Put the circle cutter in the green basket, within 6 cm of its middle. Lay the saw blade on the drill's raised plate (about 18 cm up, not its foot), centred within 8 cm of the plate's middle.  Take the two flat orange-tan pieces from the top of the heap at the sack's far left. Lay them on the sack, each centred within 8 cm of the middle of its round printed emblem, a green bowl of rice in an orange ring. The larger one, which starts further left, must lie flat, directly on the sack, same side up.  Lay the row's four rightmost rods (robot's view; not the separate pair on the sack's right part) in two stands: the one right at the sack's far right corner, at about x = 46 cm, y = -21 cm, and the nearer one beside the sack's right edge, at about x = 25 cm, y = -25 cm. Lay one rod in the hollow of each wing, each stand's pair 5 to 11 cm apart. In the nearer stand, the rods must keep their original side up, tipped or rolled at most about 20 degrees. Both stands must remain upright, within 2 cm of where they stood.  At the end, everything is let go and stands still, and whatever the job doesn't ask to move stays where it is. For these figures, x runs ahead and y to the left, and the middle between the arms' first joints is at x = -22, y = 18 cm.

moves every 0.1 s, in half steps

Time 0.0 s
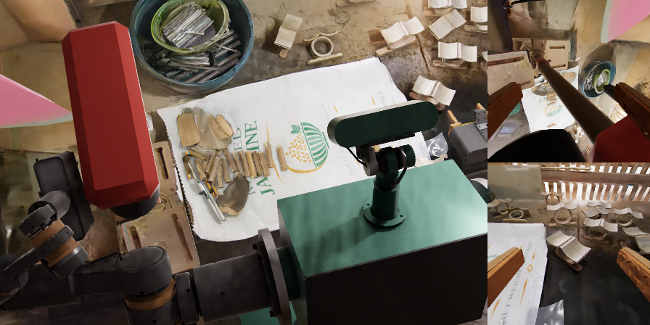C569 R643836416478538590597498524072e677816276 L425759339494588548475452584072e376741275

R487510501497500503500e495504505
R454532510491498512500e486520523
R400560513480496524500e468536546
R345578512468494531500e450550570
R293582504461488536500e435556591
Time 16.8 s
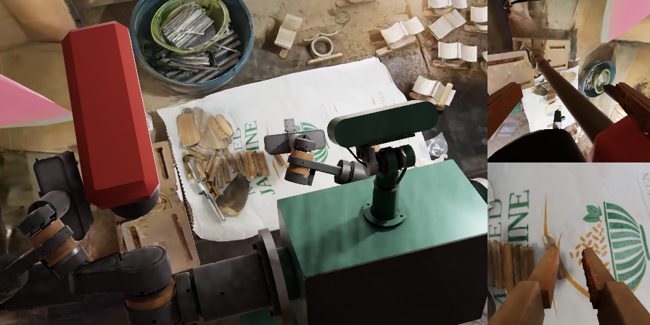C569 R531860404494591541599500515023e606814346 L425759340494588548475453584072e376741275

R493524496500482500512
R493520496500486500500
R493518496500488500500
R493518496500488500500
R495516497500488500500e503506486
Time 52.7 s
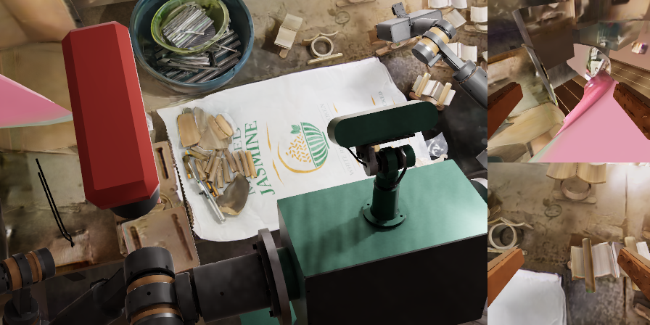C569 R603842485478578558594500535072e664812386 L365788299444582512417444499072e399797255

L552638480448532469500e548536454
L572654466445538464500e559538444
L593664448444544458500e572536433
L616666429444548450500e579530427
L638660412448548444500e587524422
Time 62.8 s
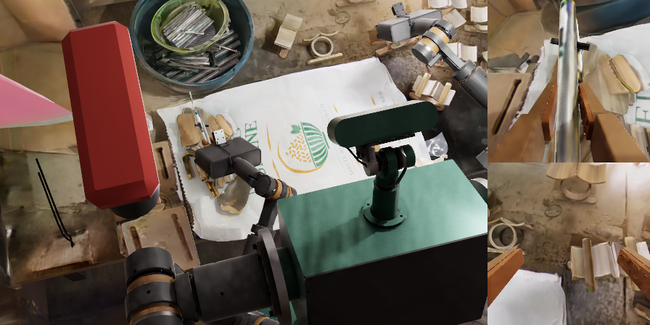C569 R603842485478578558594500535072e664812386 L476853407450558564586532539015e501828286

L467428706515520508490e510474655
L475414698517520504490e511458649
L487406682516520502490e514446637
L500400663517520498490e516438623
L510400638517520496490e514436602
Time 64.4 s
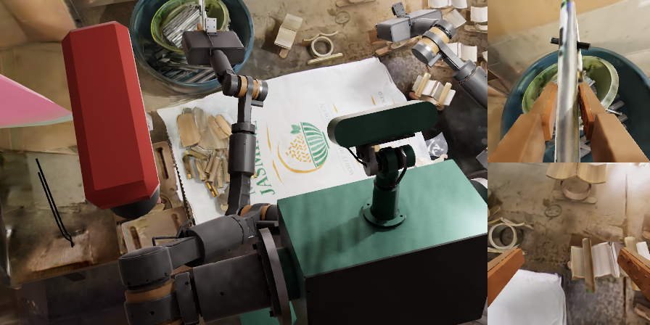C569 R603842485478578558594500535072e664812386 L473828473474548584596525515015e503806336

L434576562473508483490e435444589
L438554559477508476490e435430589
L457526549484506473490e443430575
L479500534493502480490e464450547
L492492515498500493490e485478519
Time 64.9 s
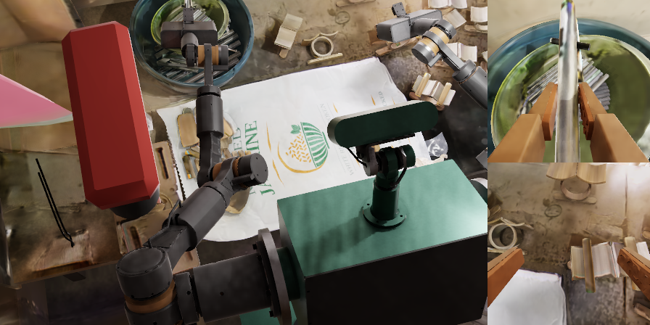C569 R603842485478578558594500535072e664812386 L463839484490565576599508507015e490792354

L497496503
hold
hold
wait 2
L500512502
L499524504
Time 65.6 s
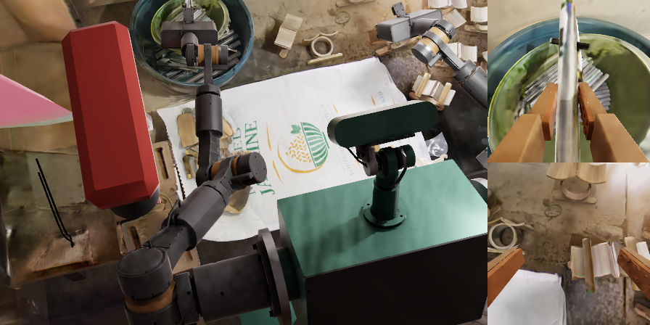C569 R603842485478578558594500535072e664812386 L464841484490565575599508506015e488792354

L499528504
L499528504e468520496
L497528503e464522497
L493532502
L497528503
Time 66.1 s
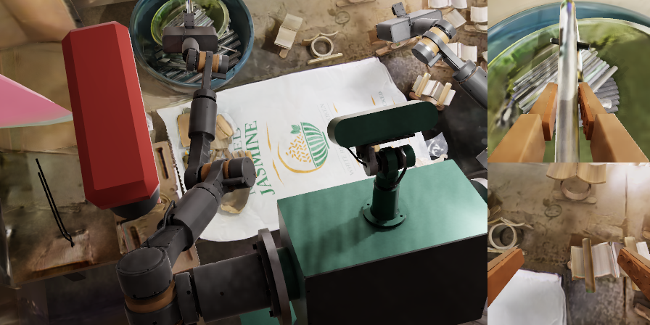C569 R603842485478578558594500535072e664812386 L463848485490565575599508506015e483795354

L500516502
L500506502500500500518e486510497
L500500502500500500518e488510497
L496498499502500500512
hold
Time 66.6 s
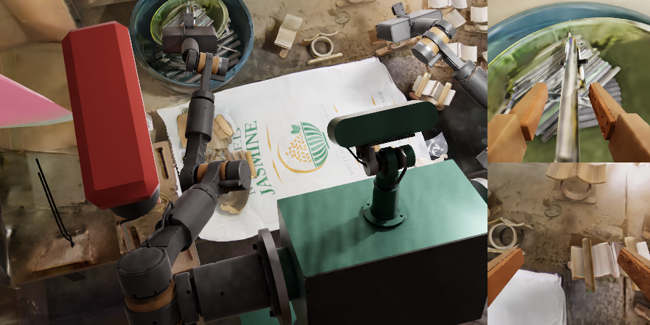C569 R603842485478578558594500535072e664812386 L463849486489564576599508507032e480796354

hold
hold
hold
L502456490
L505414481
L517410455500500498540
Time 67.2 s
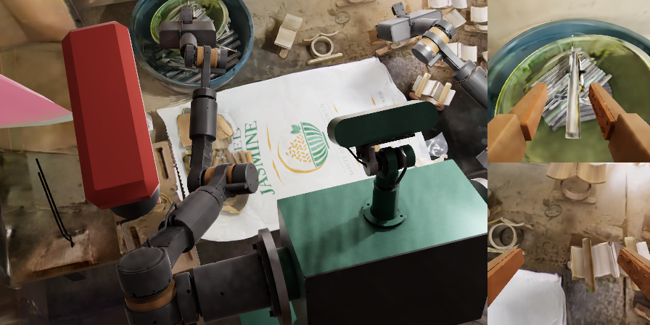C569 R603842485478578558594500535072e664812386 L463837483489564576599509507036e485797352

L521422429500500500540
L515464454500500498531e532526469
L507494489500500498520e498514489
L499502498500500500508
hold
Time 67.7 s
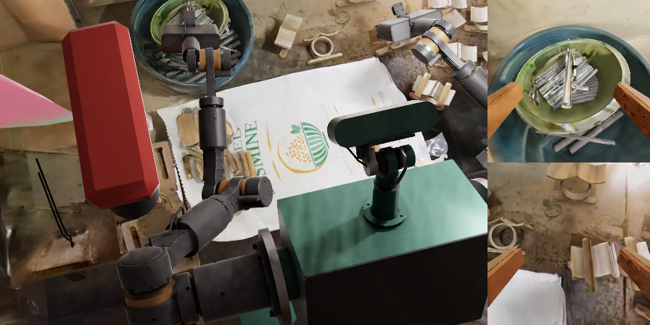C569 R603842485478578558594500535072e664812386 L466830475490564576599508506072e492801347

hold
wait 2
L499508487498498500500e503506495
L493532451488494497500e511518478
L490558405477490494500e522532460
L489576368469484491500e532542442
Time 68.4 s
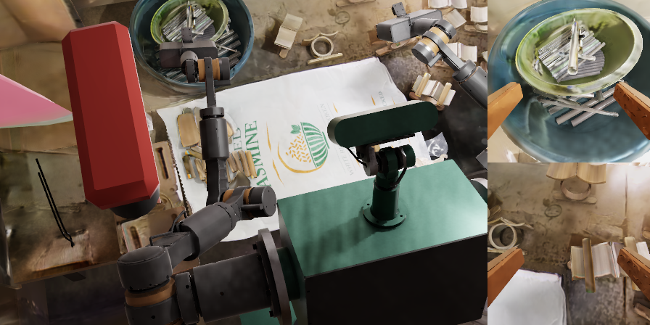C569 R603842485478578558594500535072e664812386 L463838461487574567599506512072e495806341

L491582340466480488500e539544431
L495578324466480486500e541542425
L501566332469480484500e538534429
L505550359474484488500e530522443
L505528413483490492500e519512465
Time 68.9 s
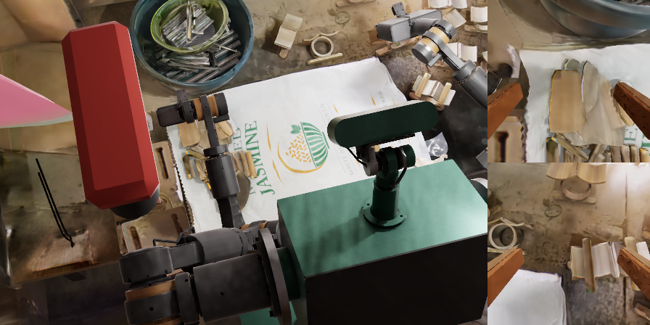C569 R603842485478578558594500535072e664812386 L462855421488590542596501527072e504814325

L502510467493496496500e507504487
L499502494
hold
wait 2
L500512500
L500524502
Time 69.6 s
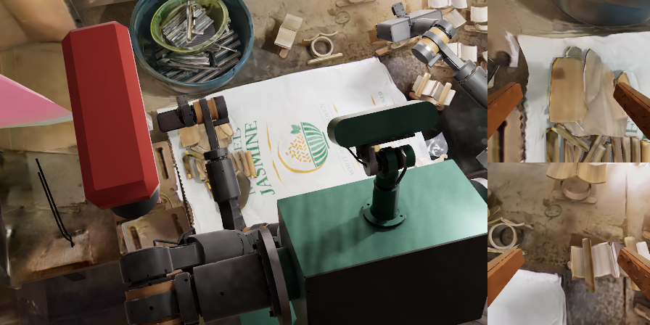C569 R603842485478578558594500535072e664812386 L463856419488591540596500528072e504815324

L500530502500502500500
L498530500
L498524500
L498524500
L498526501
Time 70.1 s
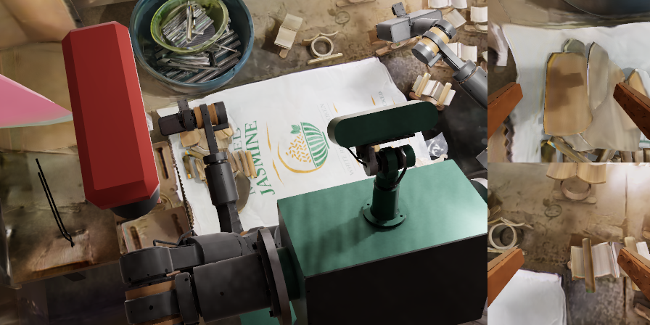C569 R603842485478578558594500535072e664812386 L463863419489591540596500527072e503817322

L498530500
L500528500500502500500
L498524500
L498524500
L500528500
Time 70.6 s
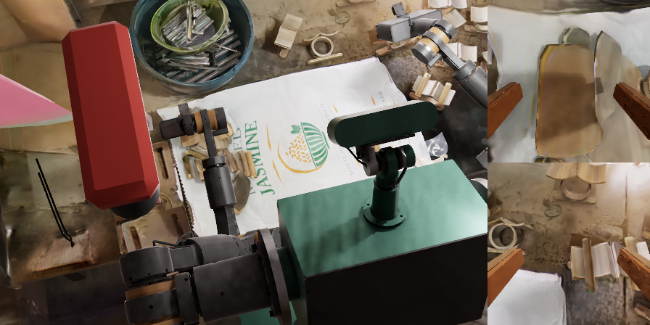C569 R603842485478578558594500535072e664812386 L462869420489591541597500526072e501818320

L500518498
hold
L500500500
hold
hold
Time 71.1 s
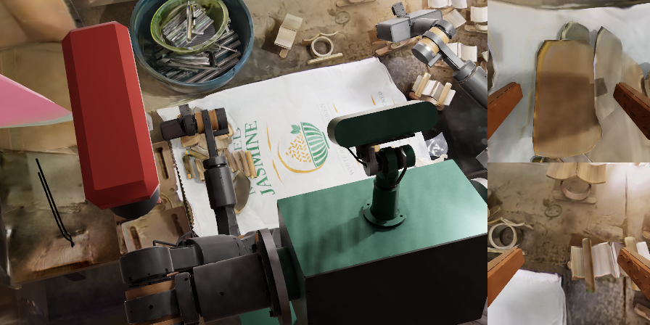C569 R603842485478578558594500535072e664812386 L463870419489591540597500526072e501818320

hold
L498500500501500496491
L498502500501500494491
L496502501503500495495
L496504501502500492500
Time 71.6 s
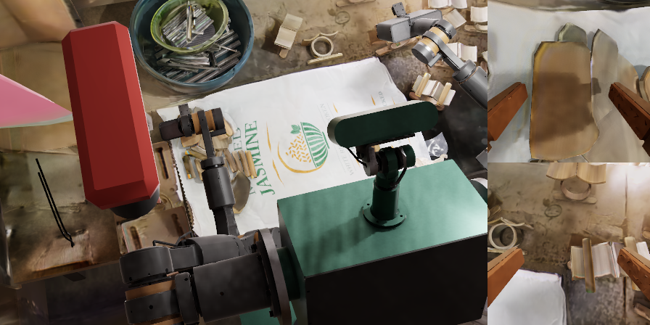C569 R603842485478578558594500535072e664812386 L463870420492591541596496526064e501818320

L496504499501500494500
hold
L500504498
L500506500
L500506500
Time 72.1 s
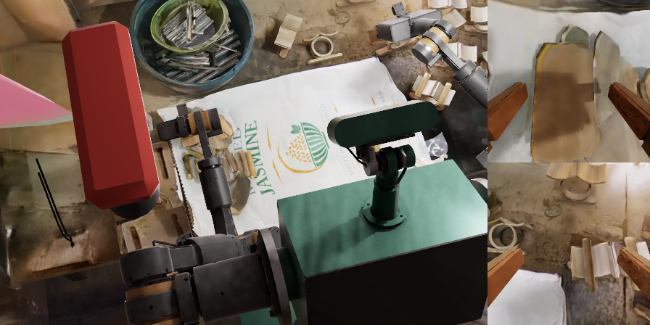C569 R603842485478578558594500535072e664812386 L463870420494590542596494527063e500819320

L500500500
hold
hold
L500498498
L501498496
hold
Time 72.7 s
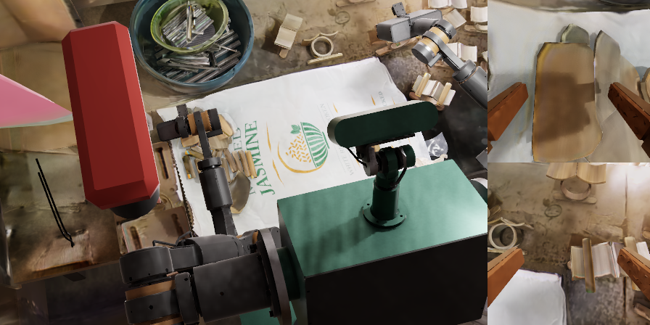C569 R603842485478578558594500535072e664812386 L463870420494590542596494526063e500819320

L500500498500498500479
L502500500500498500479
L502502500500500498487
hold
L500472500
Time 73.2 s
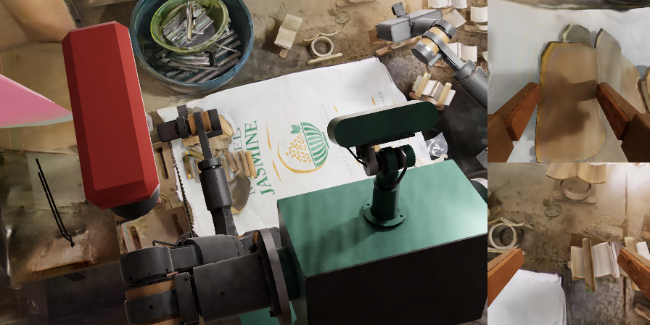C569 R603842485478578558594500535072e664812386 L463870419494591542596494527044e501818320

L502444499
L519438498
L534444496
L523470497
L506494499
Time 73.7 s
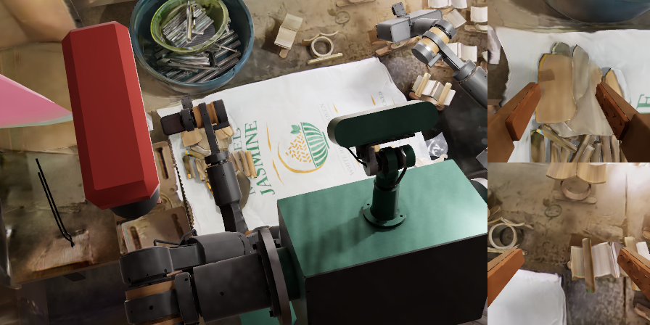C569 R603842485478578558594500535072e664812386 L467857419494590543596493527043e506815322

hold
hold
hold
L498512501500500502529
L495522503499500504529
L495528503499500506521
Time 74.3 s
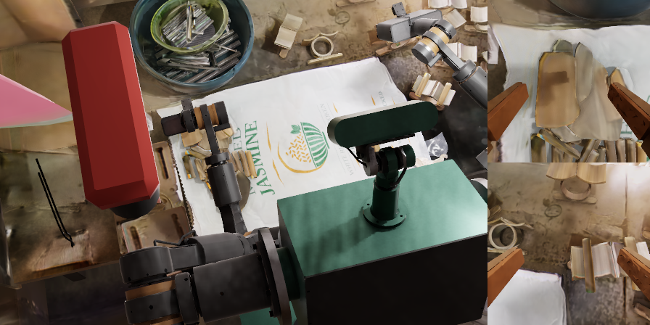C569 R603842485478578558594500535072e664812386 L466861419493590542596496526068e505816321

L495522503499500504509
L496522501497500503500
L493524502
L493528504499500504500
L495522503
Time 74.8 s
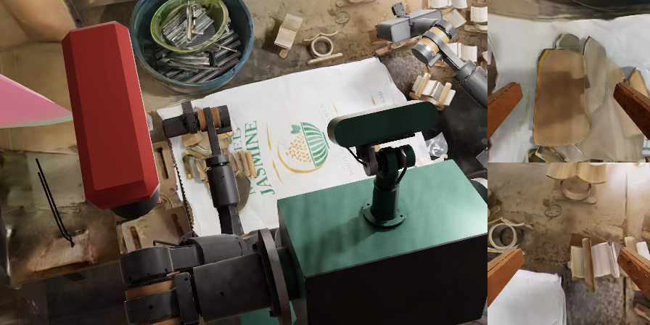C569 R603842485478578558594500535072e664812386 L465866420490591541596499526072e503817321

L498518500
L498520500
L500518500
L500514500
L500510500
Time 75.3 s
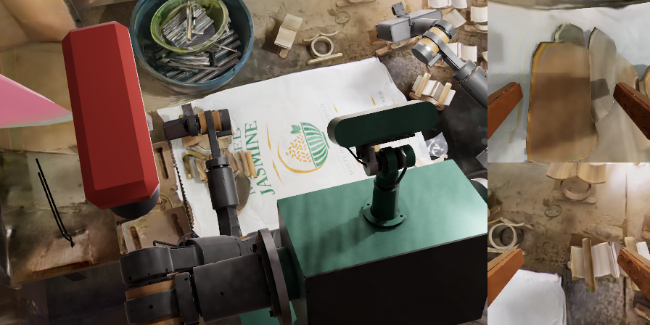C569 R603842485478578558594500535072e664812386 L465871420489591541596500526072e502818320

L500506500
L500502500500500502470
L500502500500500502470
L500502498500500500479
L500500500500500498490
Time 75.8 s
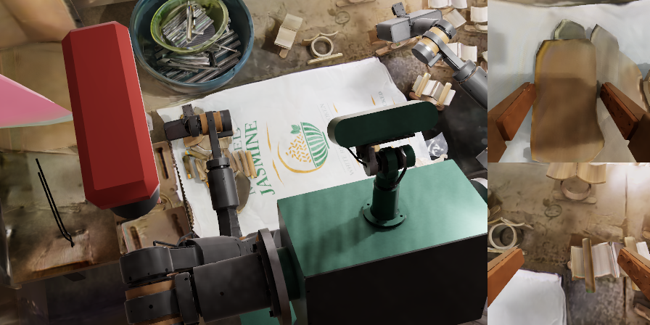C569 R603842485478578558594500535072e664812386 L465872420489591541596500526050e502818319

L500500500500500500492
L500500500500500500492
L500500500500500500493
L500472500
L502444499
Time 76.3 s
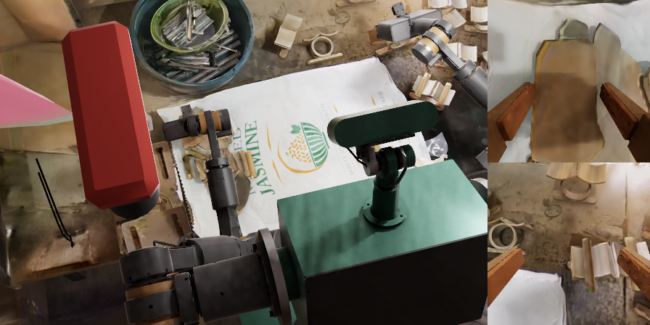C569 R603842485478578558594500535072e664812386 L464869419488591540596501527050e503818320

L519440498
L534446496
L523470497
L506492499
hold
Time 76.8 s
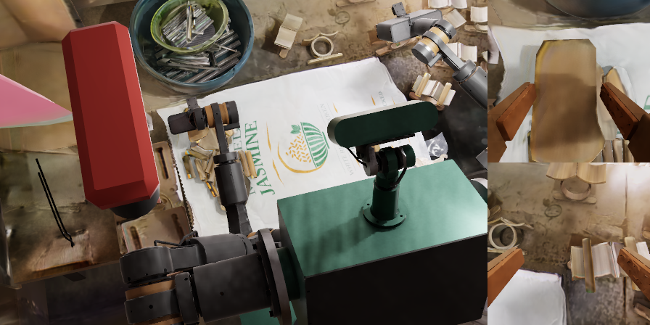C569 R603842485478578558594500535072e664812386 L469859419489590541596500527050e507815321

hold
L507498504e500500502
L524496512501500496490e499500504
L548494522501502494490e497500505
L571490531502502492490e496500507
L590488536502502490490e496498509
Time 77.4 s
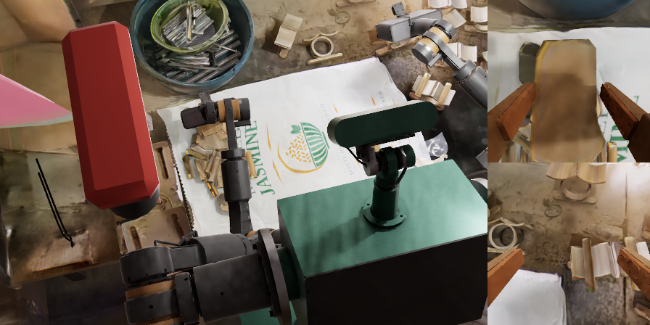C569 R603842485478578558594500535072e664812386 L481858424493591542596495526050e507815322

L607488534502502490490e496498509
L621488529502504492490e495498511
L629492521500504492490e495498513
L632496509498502493490e494496515
L629500496495500495490e494496515
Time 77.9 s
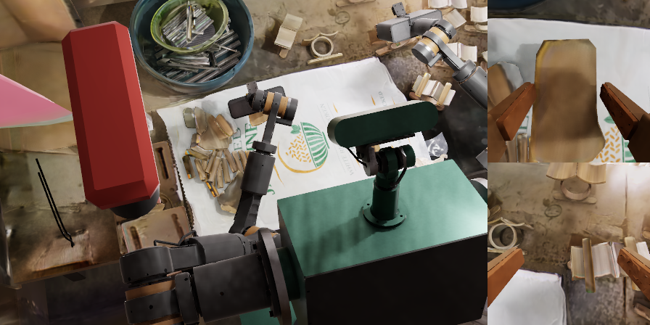C569 R603842485478578558594500535072e664812386 L514856429501591541596487525050e505814326

L625508485495500497490e496496516
L615514476496498501490e497496514
L603518467495496503490e497496514
L587524461495496505490e499494512
L569528459496494507490e500494510
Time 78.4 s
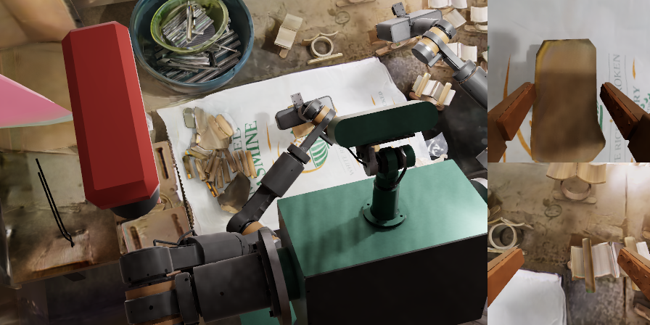C569 R603842485478578558594500535072e664812386 L540860422499593537595489529050e505813329

L555528460498494508490e500496510
L542528463498494508490e500496508
L531526466498494508490e500496508
L521520474500494508490e501496506
L511514482501496506490e501498504
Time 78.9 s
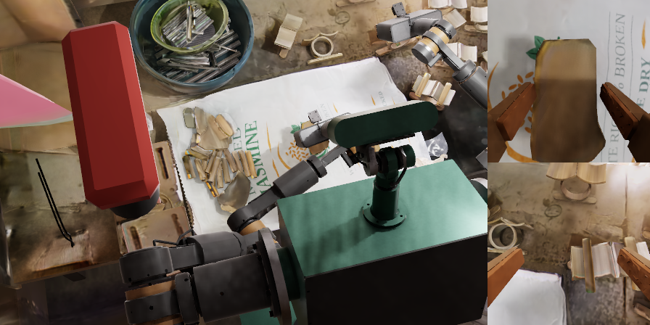C569 R603842485478578558594500535072e664812386 L550867413491593535593496536050e505812331

L507508489e500500502
L503504497e500500502
hold
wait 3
L500512500
L500524498
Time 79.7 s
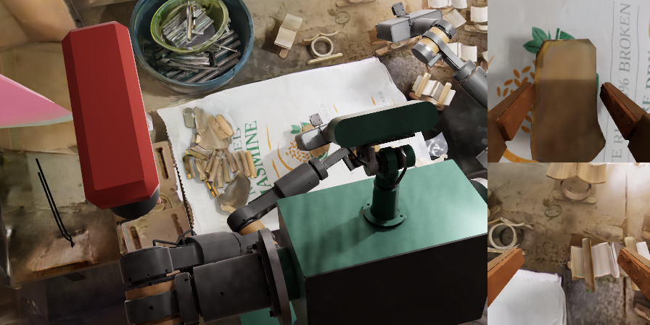C569 R603842485478578558594500535072e664812386 L551870411489593535593497537050e505812331

L499528498e520504478
L500526498e525502475
L506518493498498500514
L500504498500498500510
L500498500500500500505
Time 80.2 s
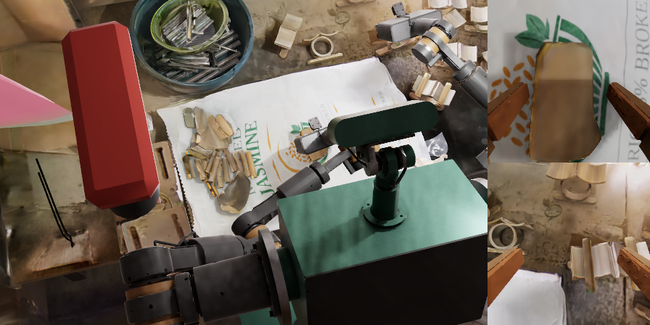C569 R603842485478578558594500535072e664812386 L551874411488593535593498537061e507812328

hold
hold
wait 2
L498468500
L496434501
L480428507
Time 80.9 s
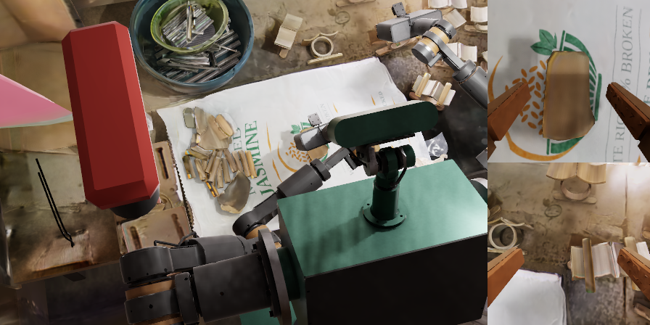C569 R603842485478578558594500535072e664812386 L550868411488593535593498538060e508812328

L463434510e505504489
L476464507e509502488
L498494500
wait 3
L498502501e498502500
L490502506498504500500e496502499
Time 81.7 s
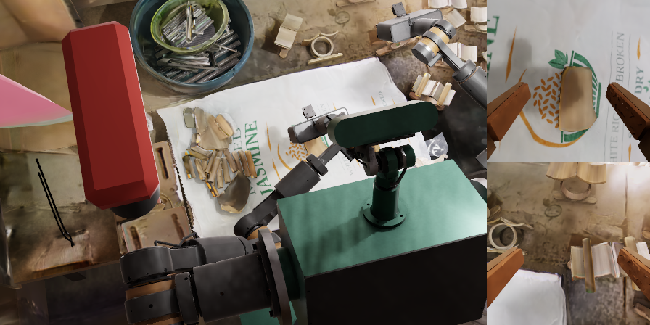C569 R603842485478578558594500535072e664812386 L545859412489593535593498537060e508812327

L481504510496508499500e496502501
L473506516495510497500e493502502
L466510523493512494500e493500504
L457510527493512494500e490500506
L450508529495514495500e490500508
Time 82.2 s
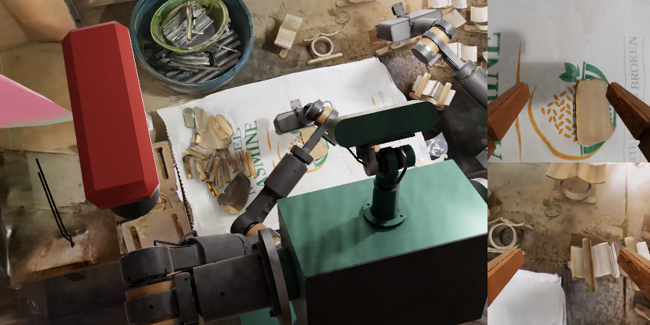C569 R603842485478578558594500535072e664812386 L537861418496595530597496526060e507812328

L443508532496516493500e488500505
L437510532498516493500e490500508
L430508533499516494500e490500506
L427508530500518492500e490498508
L425508529504516493500e490498506
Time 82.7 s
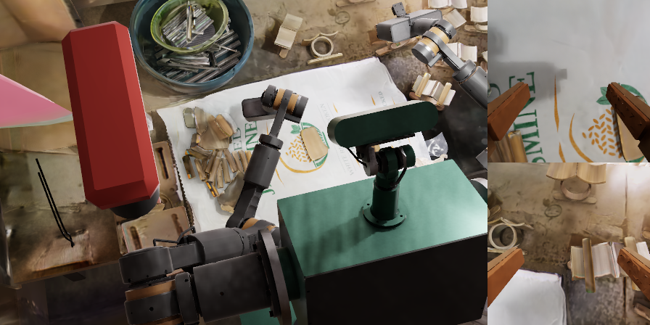C569 R603842485478578558594500535072e664812386 L520864426508595529599489508060e504812329

L424508527506514493500e490498506
L425508521505514495500e492498506
L425506519507512496500e492496506
L431506514509510498500e495498505
L436504511508510500500e495498503
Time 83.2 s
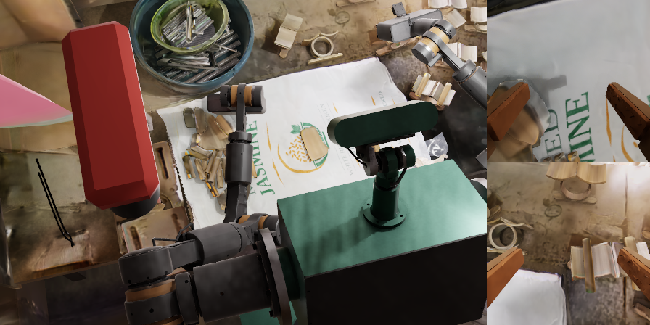C569 R603842485478578558594500535072e664812386 L501866431515593534599486494060e502811330

L445504507506508499500e495496505
L453504505506504499500e497498503
L467502502504504499500e498498501
L481502502e498498501
L491500502e500500502
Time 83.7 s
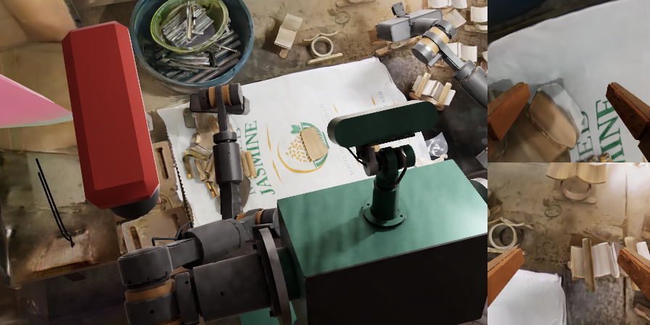C569 R603842485478578558594500535072e664812386 L492867432517591537598485490060e501811331

hold
hold
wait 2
L498512501500502500500
L493524502500506500500
L491520502
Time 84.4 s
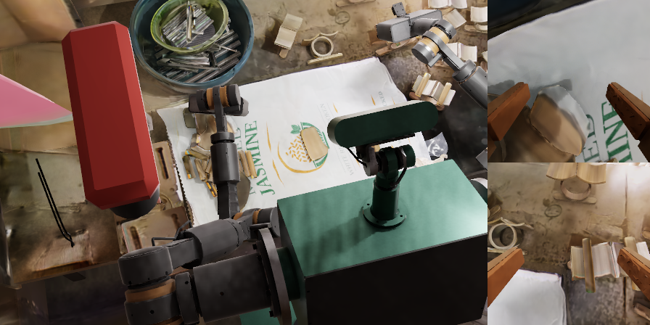C569 R603842485478578558594500535072e664812386 L491870432518591536598485487060e500812332

L496520501
L500526500
L500530498
L499518498
L498510500
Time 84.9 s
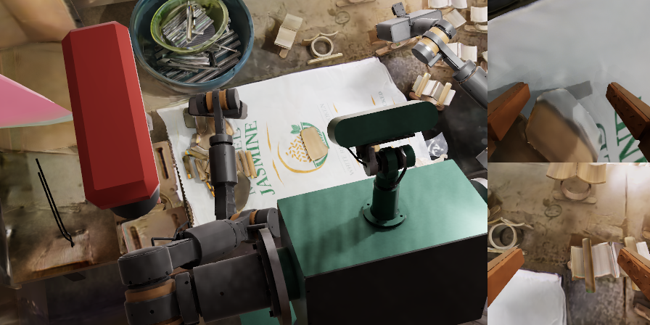C569 R603842485478578558594500535072e664812386 L491875432518591536598486487060e498813331

L500510500
L503508495
L506504491
L515502495
L524502502
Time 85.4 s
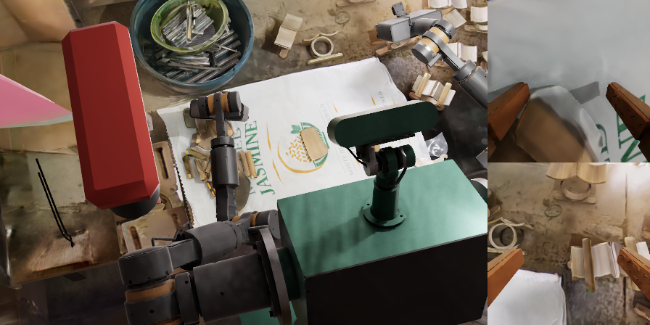C569 R603842485478578558594500535072e664812386 L492876432518591536598486487060e499813330

L520500503
L520500501
L525502500
L521502499
L521500497
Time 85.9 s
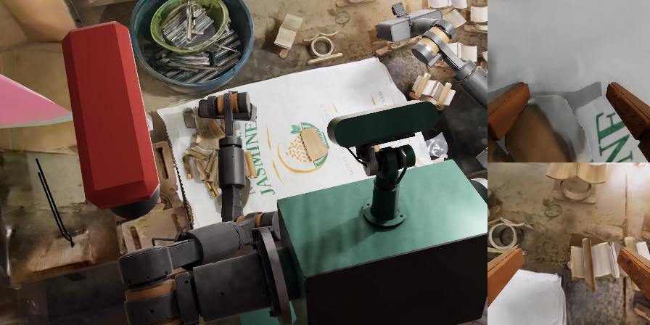C569 R603842485478578558594500535072e664812386 L497877432518591536598486487060e502812329

L524500495
L519500496
L505488497503498505500
L497474497504496507500
L496482493503496505500
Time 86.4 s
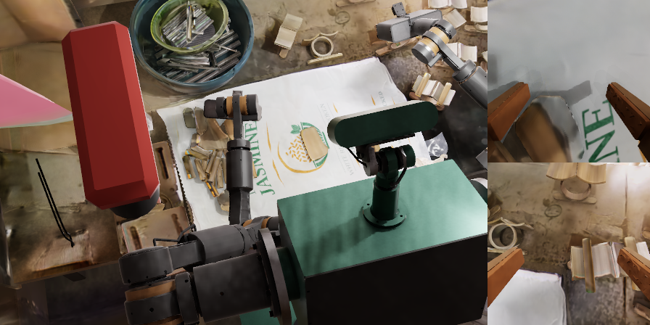C569 R603842485478578558594500535072e664812386 L499873431514591539599490488060e505812327

L492496490
L492500490500498502500
L492500492
L491500494501498502500
L491500494
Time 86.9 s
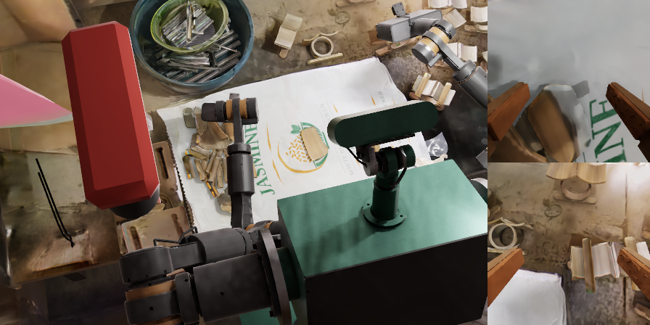C569 R603842485478578558594500535072e664812386 L497873429512591539599491491060e507812325

L496500493
L495498495500500502500
L495498495
L495500497
L495500497501498502500
